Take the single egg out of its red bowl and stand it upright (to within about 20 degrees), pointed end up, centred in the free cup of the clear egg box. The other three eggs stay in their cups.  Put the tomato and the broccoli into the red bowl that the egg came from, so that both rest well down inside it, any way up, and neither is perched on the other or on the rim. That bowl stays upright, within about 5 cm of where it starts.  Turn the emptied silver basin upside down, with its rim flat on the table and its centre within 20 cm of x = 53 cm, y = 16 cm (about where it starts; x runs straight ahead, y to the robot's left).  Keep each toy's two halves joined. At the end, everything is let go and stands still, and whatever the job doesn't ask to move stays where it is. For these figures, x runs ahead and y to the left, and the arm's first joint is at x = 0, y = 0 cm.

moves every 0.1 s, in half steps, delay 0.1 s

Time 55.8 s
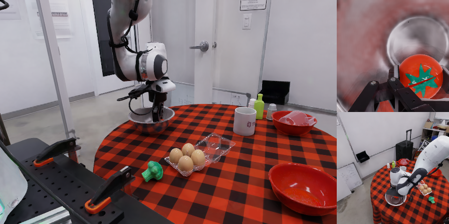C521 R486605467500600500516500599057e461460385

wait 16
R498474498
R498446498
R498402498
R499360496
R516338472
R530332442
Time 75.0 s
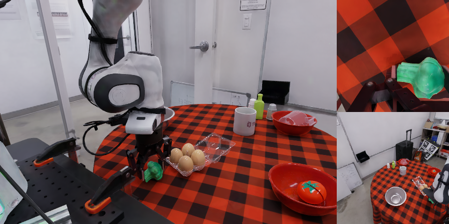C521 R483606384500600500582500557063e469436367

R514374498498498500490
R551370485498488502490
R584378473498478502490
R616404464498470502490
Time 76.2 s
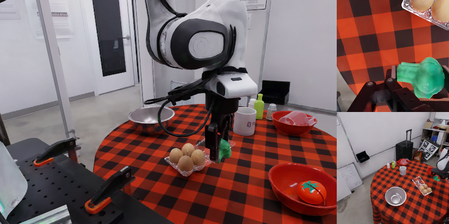C521 R531580368502600501551498586063e473421342

R667506473497458504490
R665512477497458504490
R665516479497458504490
R641518485498464502490
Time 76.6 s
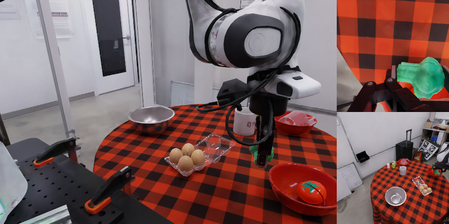C521 R552580362501600501535499594063e481426338

R620518493500470502490
R578514505500482502490
R546508515499490504490
R524502519497494504490
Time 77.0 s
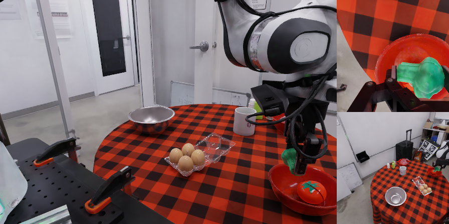C521 R570582357501600501520499598063e489435334

R513496520
R512494518
R510494514
R509494511
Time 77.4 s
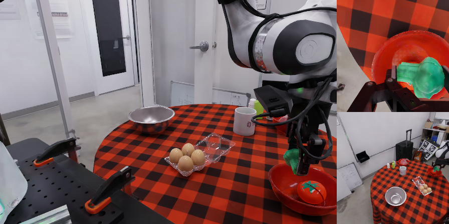C521 R571583358500600501518499598063e490437334

R505498509
R501500504
hold
hold
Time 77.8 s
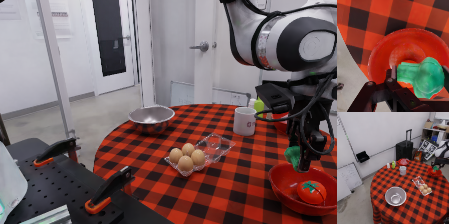C521 R572582360500600501517500599063e490437335

hold
R501500496
hold
hold
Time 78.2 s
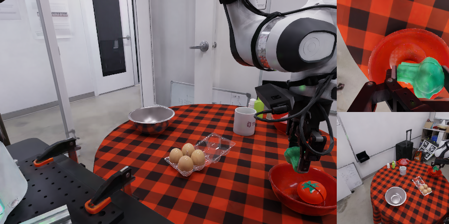C521 R572583359500600500517500598063e490437335

hold
hold
R500502498500492500490
R499506496500482500490
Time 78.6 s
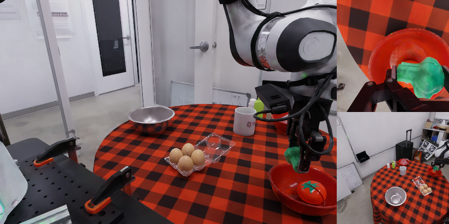C521 R572583359500600500518500598063e490437335

R499514494500464500490
R497522490502450500490
R498530488504436501490
R500536488506430501490
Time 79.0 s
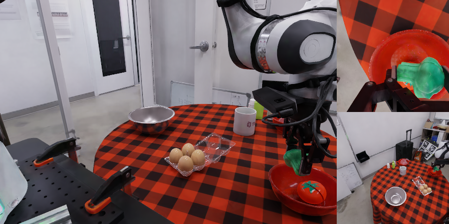C521 R572584358500600497501503600063e491438335

R503556490506438499490
R506574497508450497490
R508578503508466497490
R509574509508478497490
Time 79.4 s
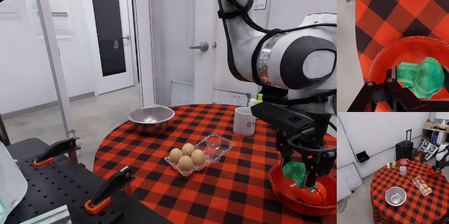C521 R570592355499600497474503596063e493442332

R512564512508486497490
R516554512506490497490
R521544511506492497490
R523540509506494497490
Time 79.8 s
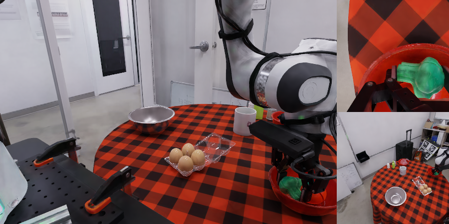C521 R570601355498600497468502595063e497450332

R521528509506494497490
R517516508507496495490
R513508506507496495490
R511502506506496497490
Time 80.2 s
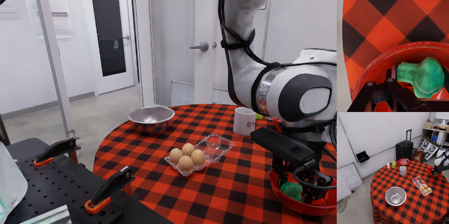C521 R572605356499600497468502595063e498454333

R509502505506496497514
R509502505506496497510
R507502505506496497510
R503502505
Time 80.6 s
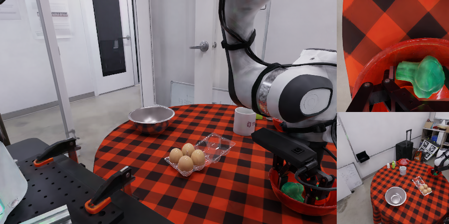C521 R573605356500600498467501594071e498454332

hold
hold
hold
hold
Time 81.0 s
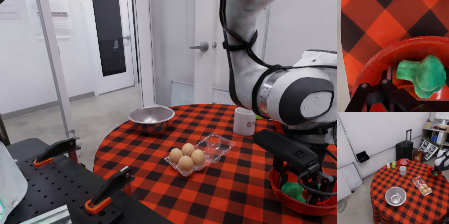C521 R573606356500600500466500594073e499454331

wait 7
R498472500
R498444500
R494408503
R481378507498498500500
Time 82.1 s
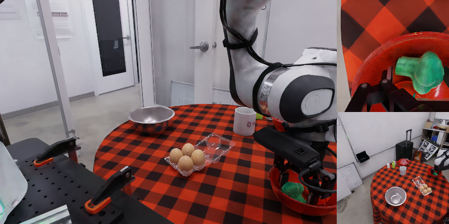C521 R574604357501600501466500594073e499454331

R437380534495492493500
R397392560492484487500
R363414586489478480500
R345430595485474474500
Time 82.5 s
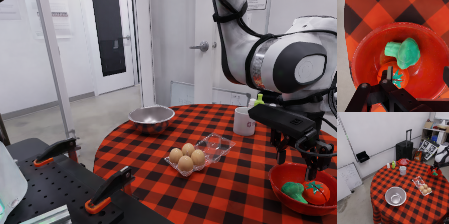C521 R571589364507600501460502592073e492441335

R341436597486474470500
R344438593486476468500
R350442588486478468492
R391454557491486477492
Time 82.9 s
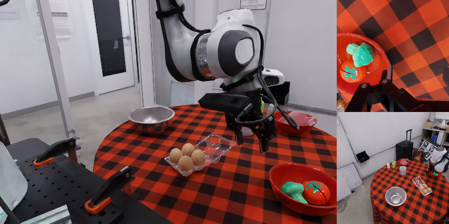C521 R551583381523597496448515584072e476431352

R397460558491486479495
R433468533494490485500
R423472544491488481488
R441478532492492485488
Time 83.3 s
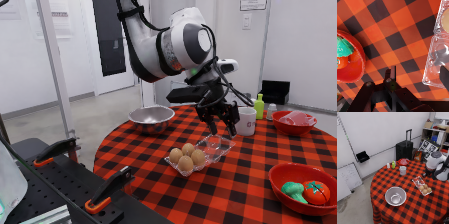C521 R537579391533594494443524578065e459428367

R420482553489486478490
R401488575487482474487
R384490593484478469488
R374492606481476465479
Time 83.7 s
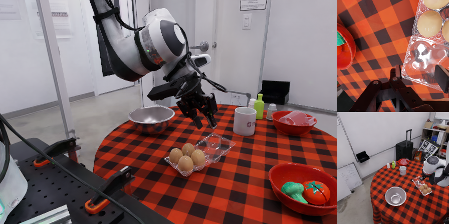C521 R524575402543590493439535571050e438429377

R376490606479478463485
R385488603477480462493
R393484604477482460500
R400482609475482460500
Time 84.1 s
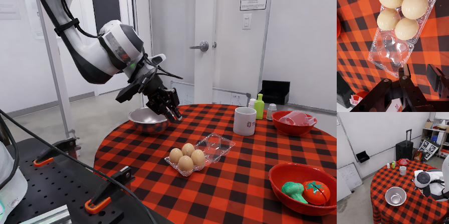C521 R501575419557582491435551557032e408436383

R401480613475484460500
R401484617475484460500
R398488621475484460500
R392498620475486462500
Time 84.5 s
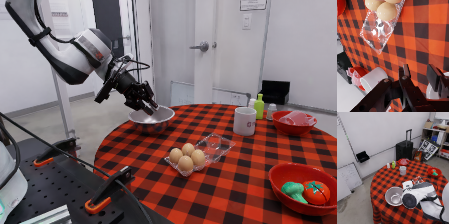C521 R483573435571570488439568541032e388444380

R390508622475486462500
R390516624473486462500
R389522626471486462500
R391524626469486463500
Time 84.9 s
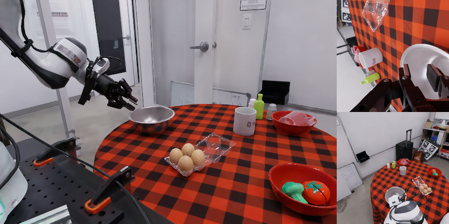C521 R464574452582556487448581526032e379455380

R393526626469486463500
R412524611474488468500
R432524597478492473500
R464518568486496482500
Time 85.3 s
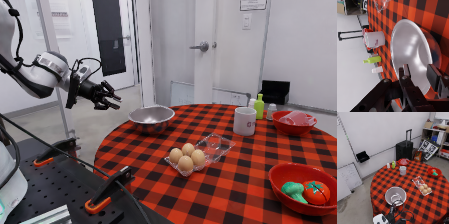C521 R446576467590541486460591510032e377473383

R487510547491498489500
R502502529497500494500
R504494517
R500488512
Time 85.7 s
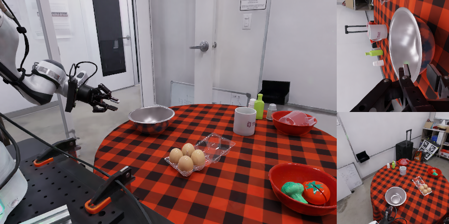C521 R443580472592536486465593505032e379484385

R499488508
R497490506
R499496504
hold
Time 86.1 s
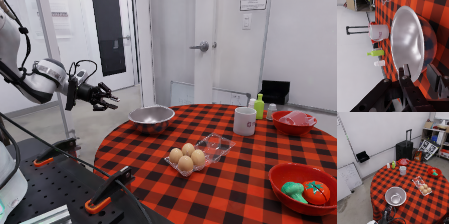C521 R443578474593535485465594505032e380484385

hold
hold
hold
hold
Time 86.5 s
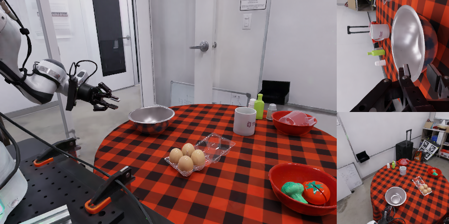C521 R443578474593534486466594505032e381485386

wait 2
R512514498
R525528495
R539544493
R549558495
R551558499
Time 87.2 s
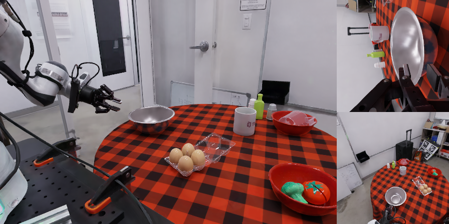C521 R447581472593534484467594504032e382487386

R550552501
R546540502e530510514
R544530504e530502514
R529520506506498503500
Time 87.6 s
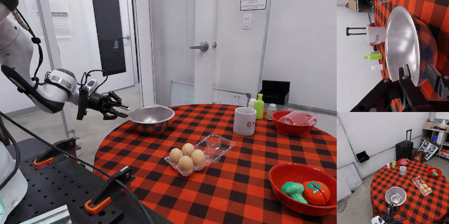C521 R454588471593533484467594503032e385490388

R515512506505500505500
R503506506505500505500
R495504505506498503500
R494504503504498503468
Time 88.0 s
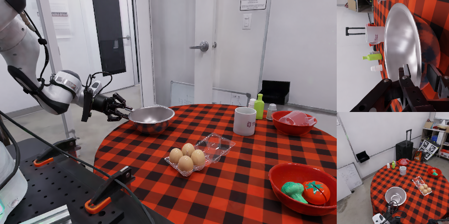C521 R458590471593533484467594504032e389491389

R495504503504498503468
R498502502504500503471
R500498500502500502480
R500498498502500502490
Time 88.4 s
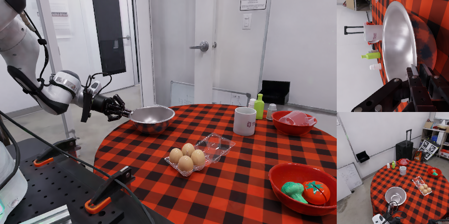C521 R457590472593534485467594505010e389491389

R503494494500502500491
R505494495500502500491
R503494494500502500491
R503496494
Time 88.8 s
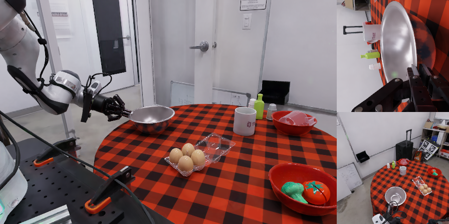C521 R457591472593534486466594505009e389490389

R501496496
hold
hold
hold
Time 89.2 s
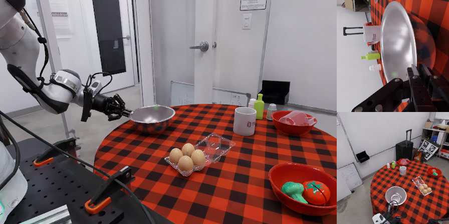C521 R457590472593535485466594506009e389490389

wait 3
R500474500
R500448500498498500491
R502426500482492499491
R506412499467486502491
R511414495439476504491
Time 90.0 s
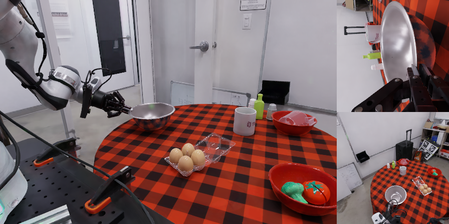C521 R457586472593535485466594505009e388486389

R515420492419468505491
R518430490402462507491
R518436488392458509491
R518446490388458509491
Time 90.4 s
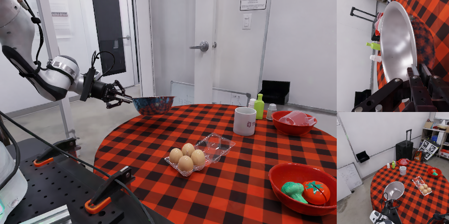C521 R459573472594531487467586462009e386475389

R518454490386460508491
R519464493384462508491e527448506
R521472493384462508492e531456506
R525474493384466506493
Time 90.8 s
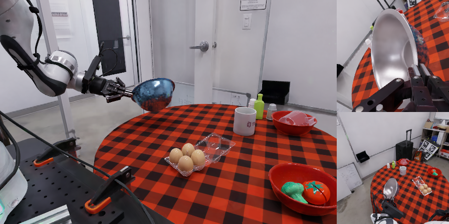C521 R461568471596527492479549415006e387468388

R527472492384466504494
R527470494383468502494
R525470493383468500494
R525470493383470498495
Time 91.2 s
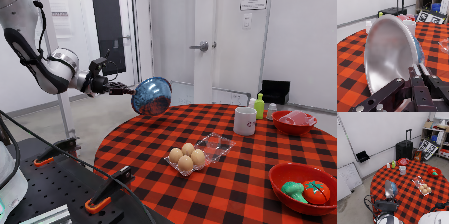C521 R463566471597525495497492400005e390464389

R525470491383472496495
R527478492382472494495
R527486492382474494495
R529496492382476492495
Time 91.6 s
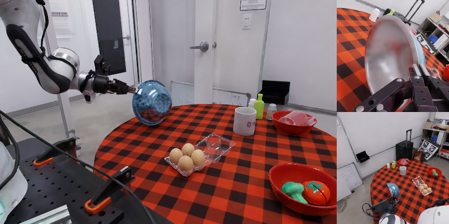C521 R466564470598522498513438423005e392461389

R529504492384476492495
R529508494396480492495
R527508496406482491495
R524506499427486490495
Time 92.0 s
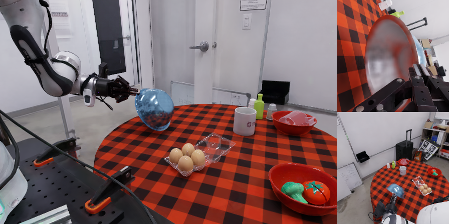C521 R468566469598519501519407469005e395461390

R522504501441490490495
R520500501461496490495e519514509
R518498501477500493495e517512508
R518496502487502494495
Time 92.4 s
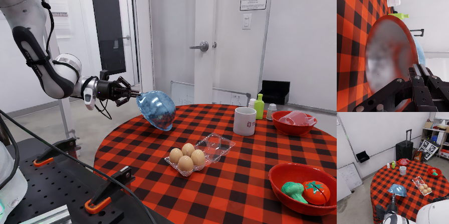C521 R469567468598518503518402496005e396462391

R518492504493502495495
R517490506493502493495
R516490504495502493495
R513494506497504495495
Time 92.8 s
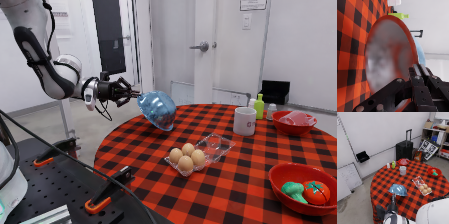C521 R469567468599517503517401499005e397462391

R509498507
R505502507
R501504504
R500506502
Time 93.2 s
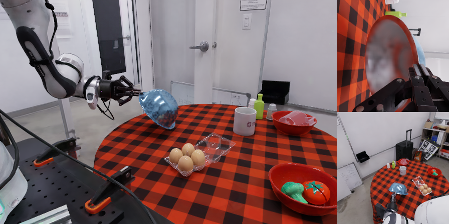C521 R471565468599516501516401500005e398462391

R498506500
hold
hold
hold
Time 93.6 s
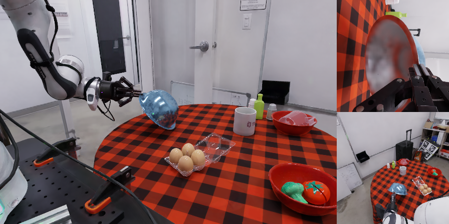C521 R471567469599515501515401500005e398464392

R498496498
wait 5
R498516498
R496534497
R486550500
R475562503
R465566507
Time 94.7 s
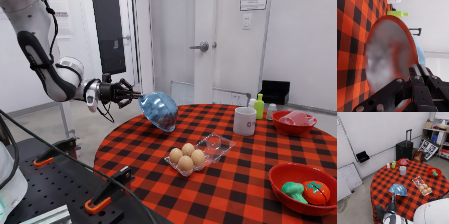C521 R470569468599516501516401501005e397466392

R460566509
R460562511
R458570510
R460572511501500506519
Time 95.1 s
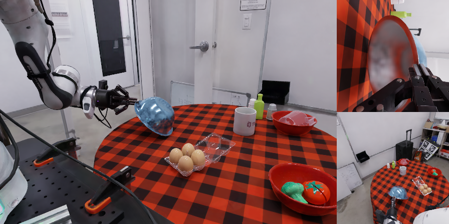C521 R466575468599514501514401501005e396472392

R464574509501500508519
R471574508500500512528
R479566509500500512519
R487564508500500516512
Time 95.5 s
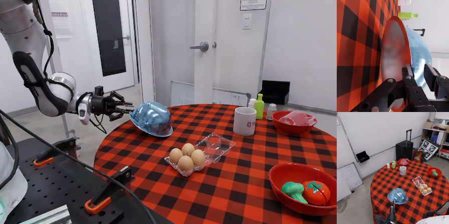C521 R460583469599516501516401501028e395479392

R491566509501500520500
R495570509500500526500
R497570510500500528500
R499570508500500532500
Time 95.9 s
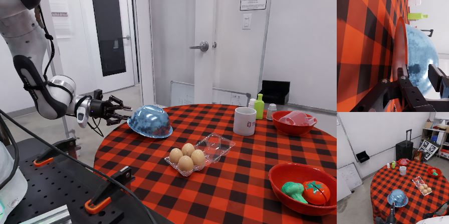C521 R458589469598521501521402501035e396481393

R499568506500502532500
R499552504498502526500
R500534502499502518500
R498524502498500514500
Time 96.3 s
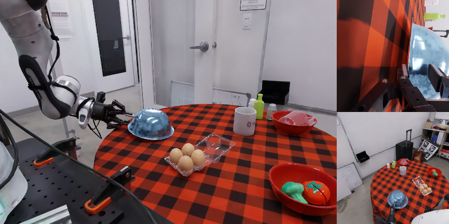C521 R458596470595532501532405500035e399481394

R496518501498500512500
R494518501499500510500
R496516501499500510500
R498512502499500508500
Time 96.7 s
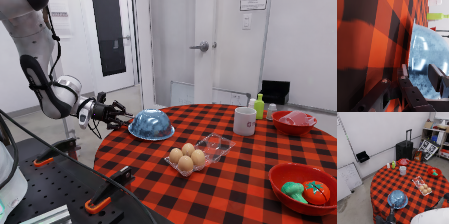C521 R458598470594534501534406500035e400481394

R500508500499500506500
hold
hold
hold
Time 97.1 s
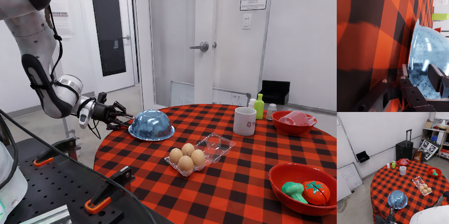C521 R457599471593537501537407501035e401481394

hold
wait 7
R490496503
R481496503
R473496504
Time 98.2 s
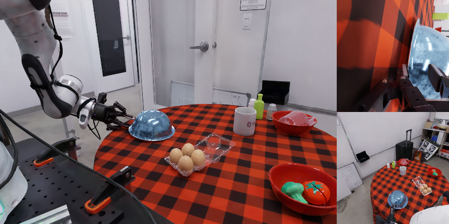C521 R457599470593538501538407501035e401481394

R467496505
R467484505
R467472505
R465440505501502496524
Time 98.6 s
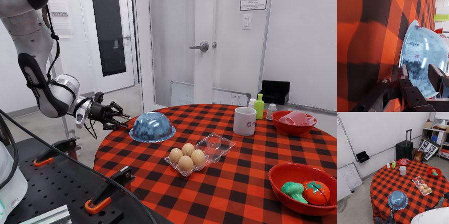C521 R453599471592539502539408501035e399480394

R461414503499502496524
R460402498498502498540
R460400494498502498540
R473428490498502498532
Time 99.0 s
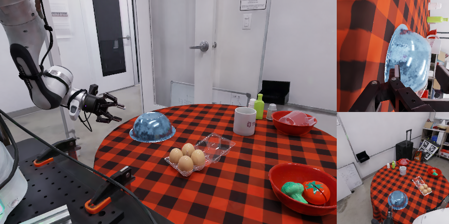C521 R447589473592538502538408500060e397473393

R488458486498502498523
R498484484496502497515
R504496486497502495506
R501500490
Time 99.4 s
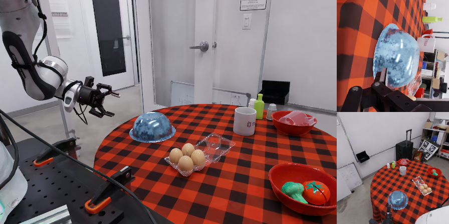C521 R445582473592539502539408500087e396467392

R501498494
hold
hold
hold
